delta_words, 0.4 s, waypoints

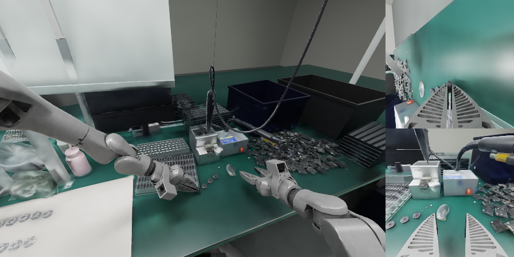R 253 549 482, -22 50 84, 97 0 26, 66. L 9 603 437, 68 71 19, -69 70 -18, 6. Base. Camera 640, 0 55 84, 100 0 0

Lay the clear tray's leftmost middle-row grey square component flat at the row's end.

R tipaway 0 open 2 L left 1 down 13 tipright 3 close 5 B500500500
